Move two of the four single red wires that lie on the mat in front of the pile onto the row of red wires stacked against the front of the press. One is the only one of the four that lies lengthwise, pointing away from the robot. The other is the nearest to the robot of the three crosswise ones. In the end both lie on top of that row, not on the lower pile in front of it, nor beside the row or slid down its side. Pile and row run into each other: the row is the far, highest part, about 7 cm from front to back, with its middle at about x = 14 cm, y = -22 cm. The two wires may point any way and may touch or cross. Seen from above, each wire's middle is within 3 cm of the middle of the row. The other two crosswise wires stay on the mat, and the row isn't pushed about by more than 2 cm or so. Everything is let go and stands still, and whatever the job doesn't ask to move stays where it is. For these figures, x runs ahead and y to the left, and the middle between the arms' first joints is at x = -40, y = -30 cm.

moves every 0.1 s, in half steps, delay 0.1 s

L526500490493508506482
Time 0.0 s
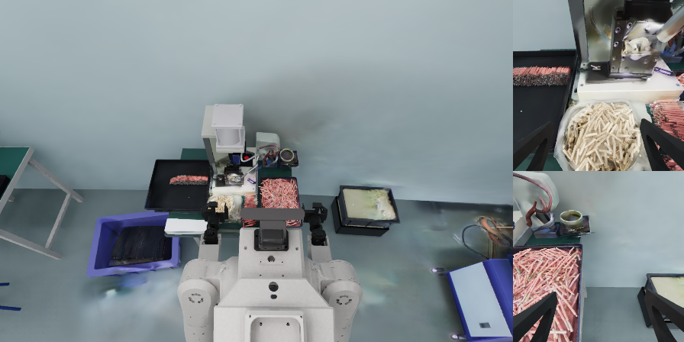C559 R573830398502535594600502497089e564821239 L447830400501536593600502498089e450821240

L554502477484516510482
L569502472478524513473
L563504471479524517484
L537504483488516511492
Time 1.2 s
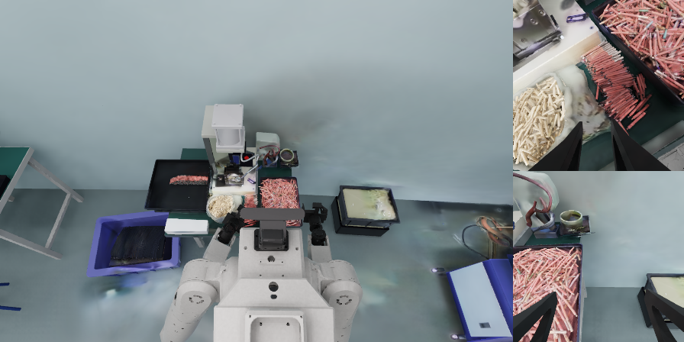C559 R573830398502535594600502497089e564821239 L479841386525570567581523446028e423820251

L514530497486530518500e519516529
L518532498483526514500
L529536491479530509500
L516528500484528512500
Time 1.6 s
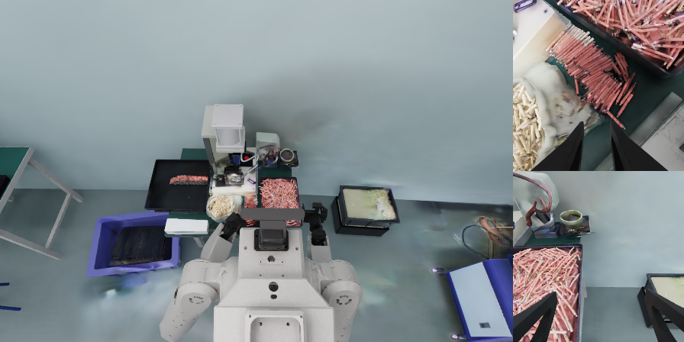C559 R573830398502535594600502497089e564821239 L483848383530580552564524427026e419821259

L501528504485530514500e450496571
L496530509485528516500
L501530506482530512500
L499524506482530512500e469494573
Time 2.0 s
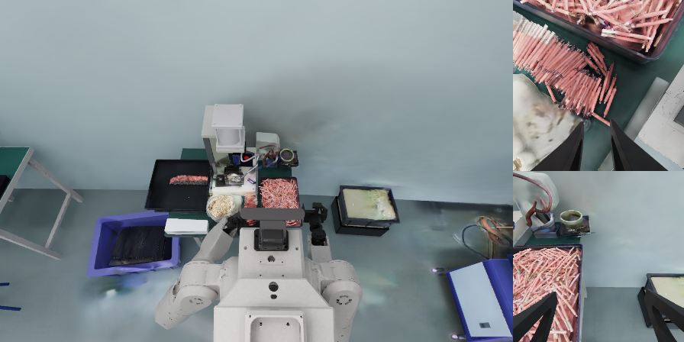C559 R573830398502535594600502497089e564821239 L486855381532589533543517412026e412820271

L491512514492516510500e500504537
L495510515494512508500
L510514498486516503500
L506516501489516505500e509506531
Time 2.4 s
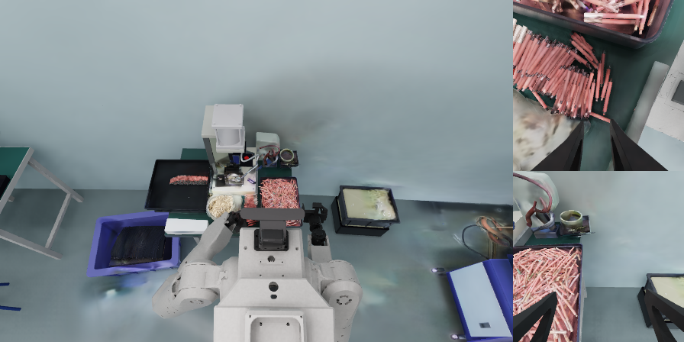C559 R573830398502535594600502497089e564821239 L486859380530593520530511405026e409820280

L489506515495510507500e522510514
L496508511495510505500
L517512494488514501500
L506512501489514505500
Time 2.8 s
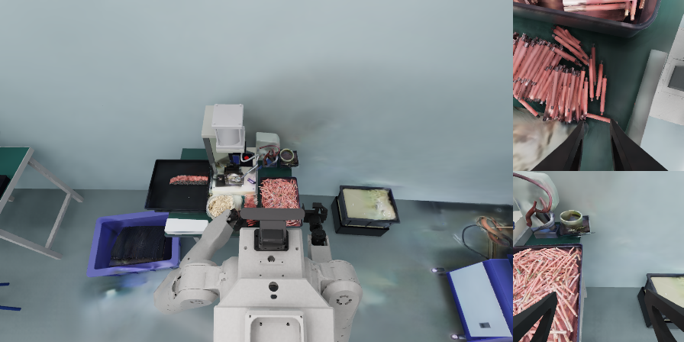C559 R573830398502535594600502497089e564821239 L485862381527595513520508402026e409820284

L498504509495508505500e524510513
L494498512e526512498
L503500503
L517506486493502495500
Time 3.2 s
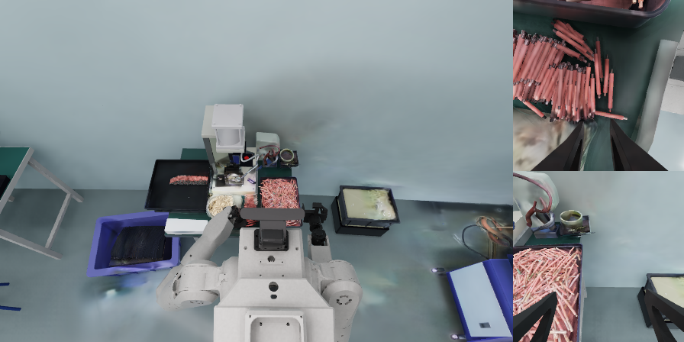C559 R573830398502535594600502497089e564821239 L483862383524596512517508402026e411821287

L505502495
hold
hold
hold
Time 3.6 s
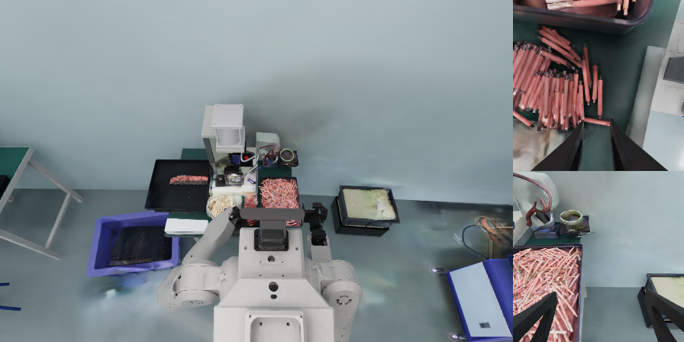C559 R573830398502535594600502497089e564821239 L484863382525596510517506402026e411821287

hold
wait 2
L504506501500502500487
L506510501500506500487
L508514500500506500494
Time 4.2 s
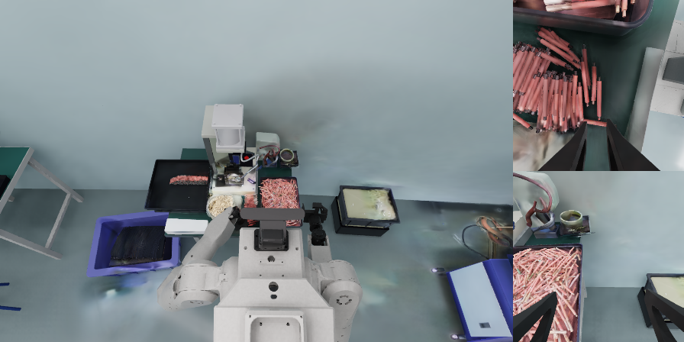C559 R573830398502535594600502497089e564821239 L484864382525596509515505401012e413822287

L510514500502506500500e526510490
L510514500502506500500e530512487
L512512497
L506510492
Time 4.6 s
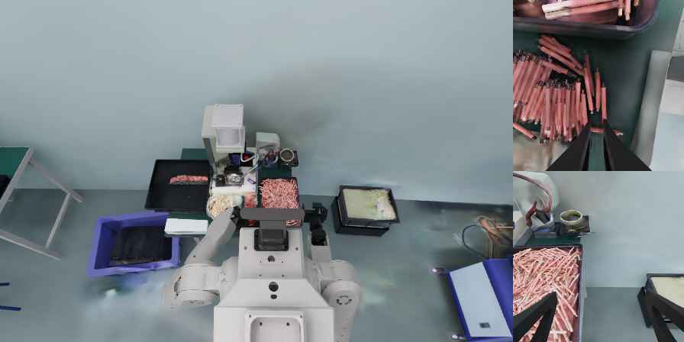C559 R573830398502535594600502497089e564821239 L487865383526596510512507401012e416823286

L501504496
L499504496
L499504496
hold
hold
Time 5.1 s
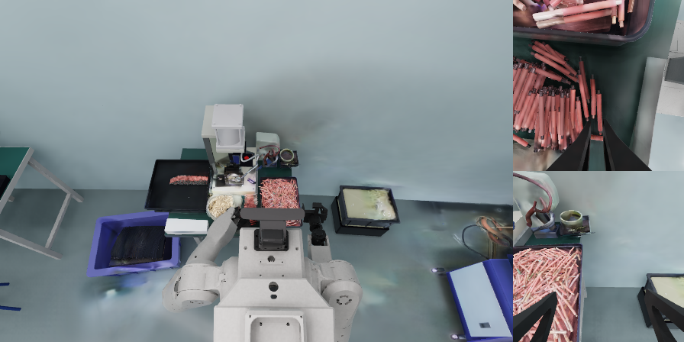C559 R573830398502535594600502497089e564821239 L487866383527596509512506401012e417823286

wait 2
L498504498
L496508499
L498512498
L500516498
L502514498
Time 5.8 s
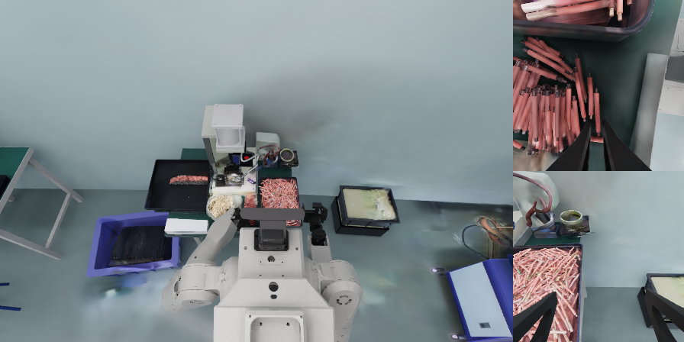C559 R573830398502535594600502497089e564821239 L486868382526596509511506401012e417824285

L503514495e521508485
L503508495498502498488e520508487
L505504497498500498488
L506502499
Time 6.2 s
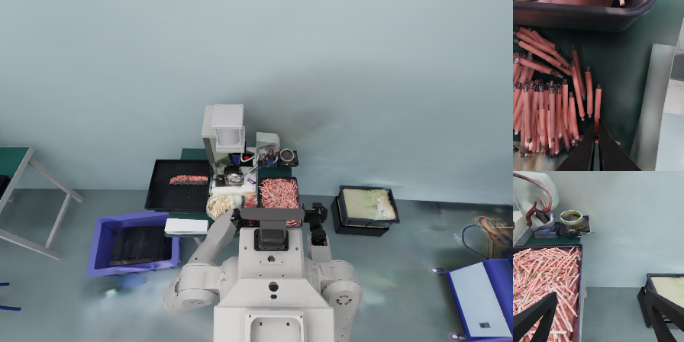C559 R573830398502535594600502497089e564821239 L485870382526596508511505401003e418824283

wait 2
L502490502
L503478503
L506442509513506501498
L508412517526512504497
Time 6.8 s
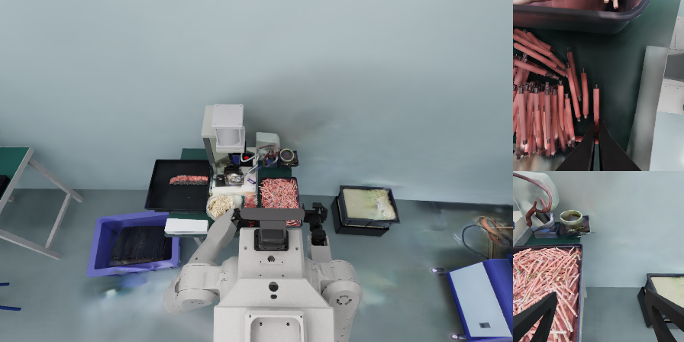C559 R573830398502535594600502497089e564821239 L487867382526596509510506401003e418824284

L505432513519508504497
L496474509507502503497
L495500503
hold
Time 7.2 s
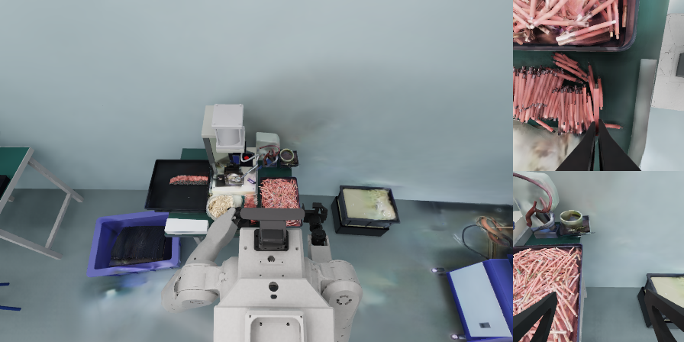C559 R573830398502535594600502497089e564821239 L488858384525595516505515401003e416823285

hold
hold
L500476529511504502498
L501452559521510501498
L502450582525512502498
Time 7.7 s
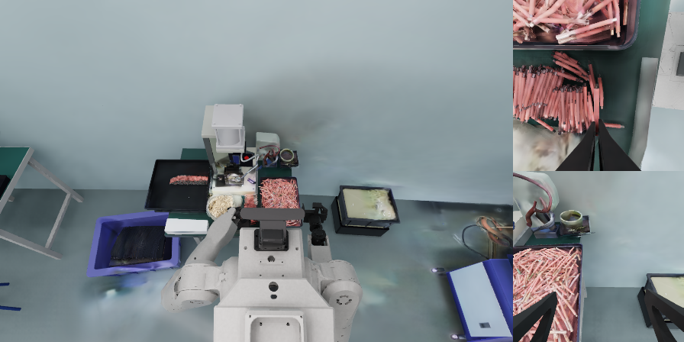C559 R573830398502535594600502497089e564821239 L488856387525595519502519402003e416823288

L501458586525510501498
L502468580523508501498
L502486547513506501498
L504500546510506500498
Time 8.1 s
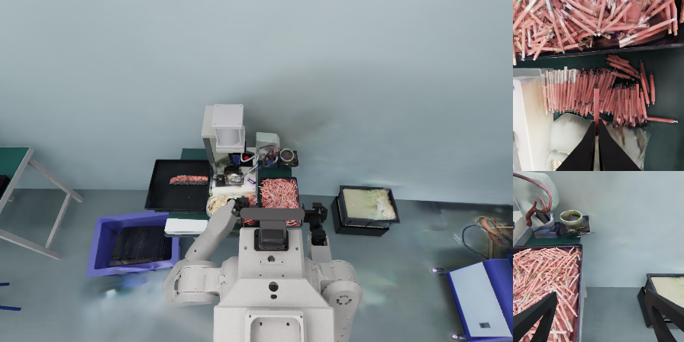C559 R573830398502535594600502497089e564821239 L487849402525591532497534406003e416823296

L509508555512506499498
L507512556510506500498
L509502549508506498498
L507498531506502499498
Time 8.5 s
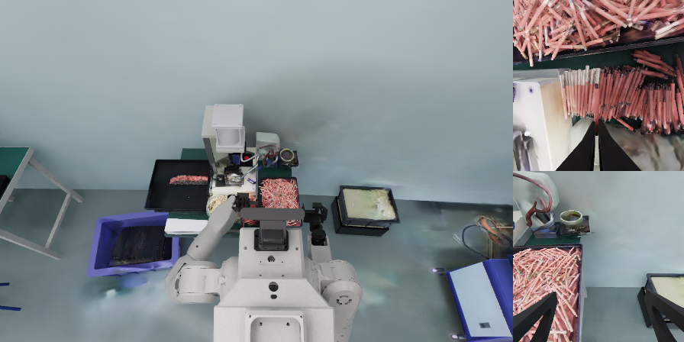C559 R573830398502535594600502497089e564821239 L487851412526589537493540409003e418823299

L507506521
L506514515
L507518515502502498498
L507512513
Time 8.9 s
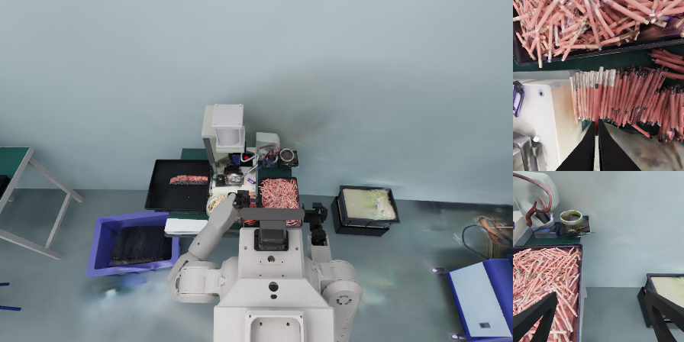C559 R573830398502535594600502497089e564821239 L488853415526588539493542410003e420823301

L507510511
L507508513
L507506511502502500498
L506504509
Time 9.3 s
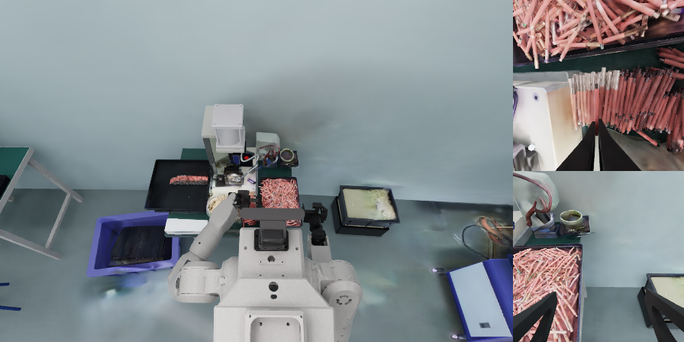C559 R573830398502535594600502497089e564821239 L488855417527588539493542410003e421823302

L506506507
L505504505
L507500503
L506496501
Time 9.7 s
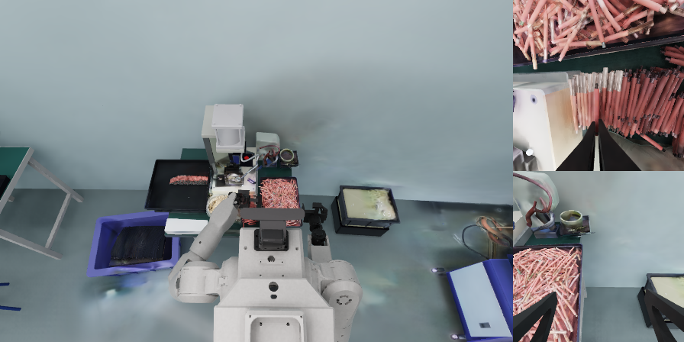C559 R573830398502535594600502497089e564821239 L488857418527588539492542410003e421823302

L506496501
L504496501
hold
hold
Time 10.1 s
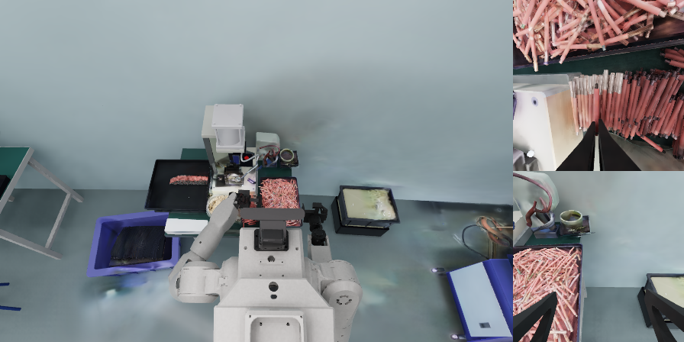C559 R573830398502535594600502497089e564821239 L488856418527588539492543410003e421823302

hold
hold
L500500500500500500514
L500500500500500500509
L500500500500500500507
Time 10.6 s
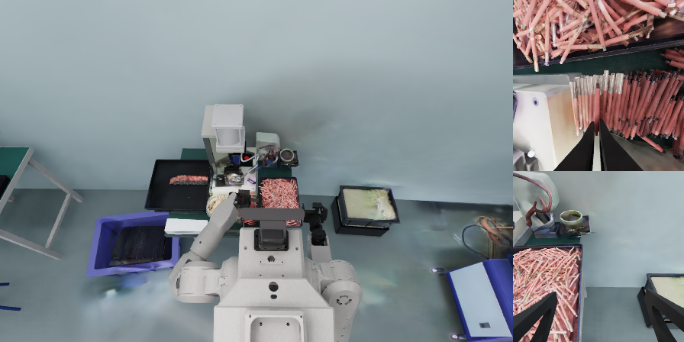C559 R573830398502535594600502497089e564821239 L488856418527588539492543410013e421823302

hold
hold
hold
L497492495498508502500
L495482489495516505500
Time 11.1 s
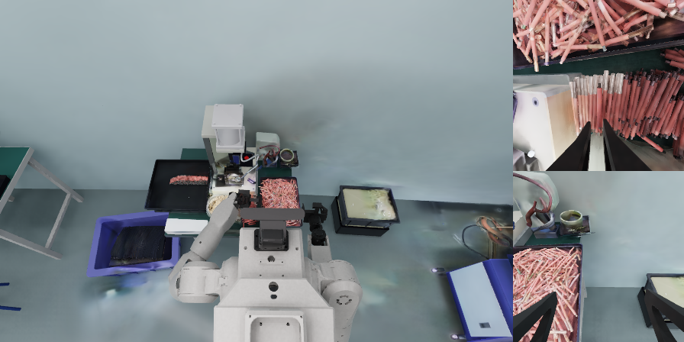C559 R573830398502535594600502497089e564821239 L489856417528588538491542410013e420823303

L489472480494526510500
L479466480494532512500
L476472477495536513500
L478478474495536513500
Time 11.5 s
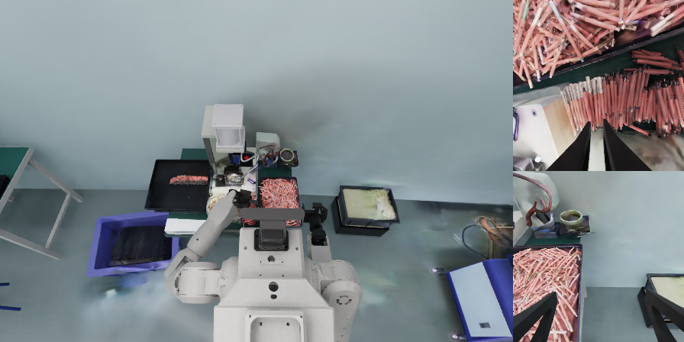C559 R573830398502535594600502497089e564821239 L488851412530592527468536412013e415820307

L483486469495536513500
L482490467495536515500
L482494467497536515500
L483494471497536515500
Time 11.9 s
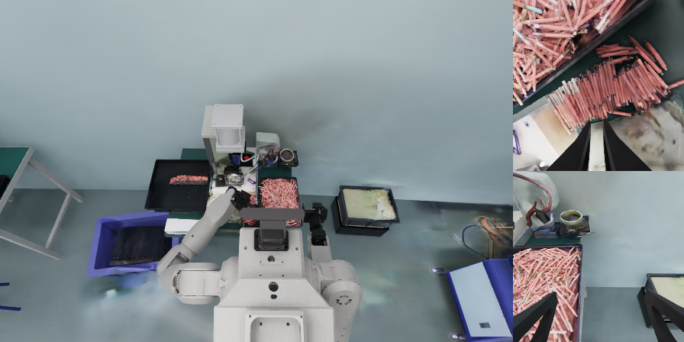C559 R573830398502535594600502497089e564821239 L487849405527595516443529423013e407815311

L483500469497536515505e453464527
L485502471500536516505e451460530
L478500474502536518505
L477502479502534518500
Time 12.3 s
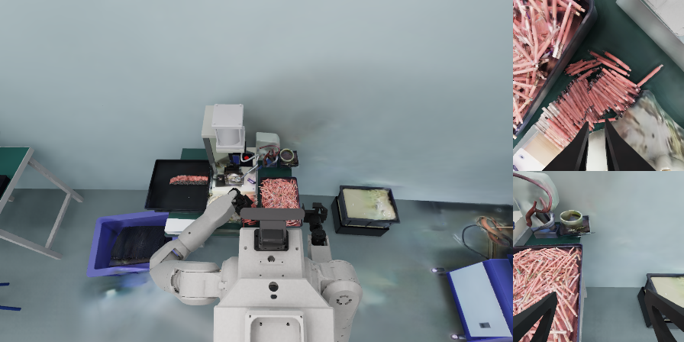C559 R573830398502535594600502497089e564821239 L485851397520598507421520441017e400810315

L484508475502534516500
L487514470502536516500e468468520
L486518473504536516500e464466521
L480516482506534517500
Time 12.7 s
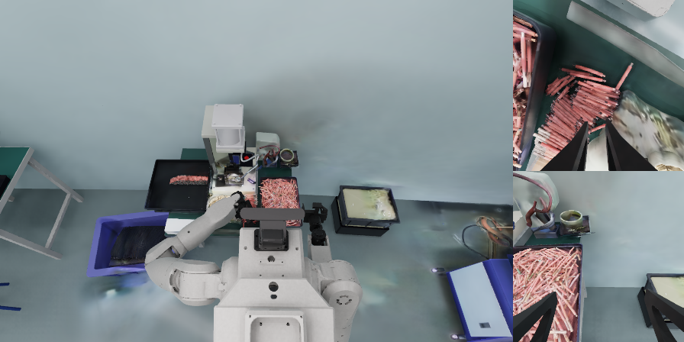C559 R573830398502535594600502497089e564821239 L484855389511599502407511465018e396806318

L481514490507530515500
L489518486507526511500
L492520483504522509500e482480512
L491512490502512508500e483478516
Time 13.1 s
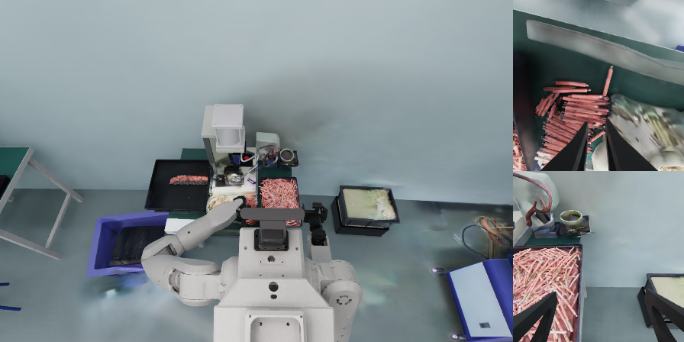C559 R573830398502535594600502497089e564821239 L483858386504600505401505484018e393803320

L489504505503508505505
L491500514507508503505
L492512502505510505500
L492516494501510506500
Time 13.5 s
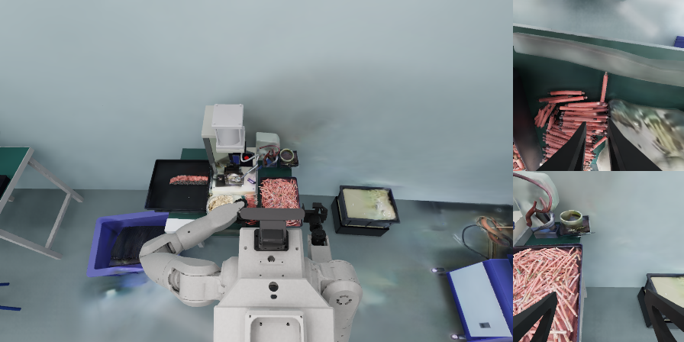C559 R573830398502535594600502497089e564821239 L482859386502600508400503491022e391801321

L496516491501510506500e492490508
L495512497503508503500e492488510
L491504506
L489496513
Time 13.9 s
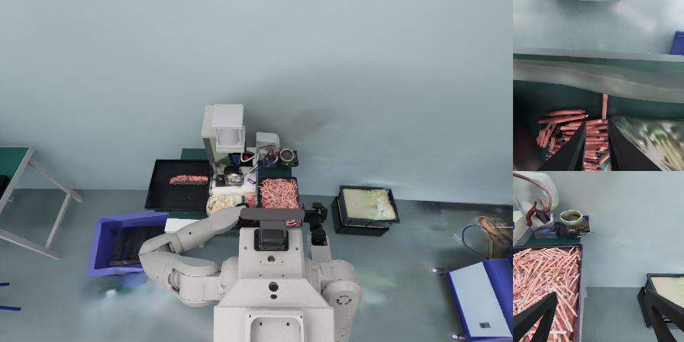C559 R573830398502535594600502497089e564821239 L483862383501600508400501497022e391800322

L492498508
L493500504
L493500504
L494500501
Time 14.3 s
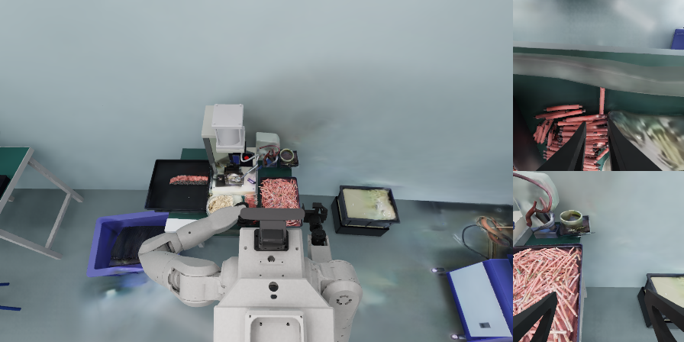C559 R573830398502535594600502497089e564821239 L482862384500600508400501497022e390800322

hold
hold
hold
L498518484500504500500
L498534466500508500500
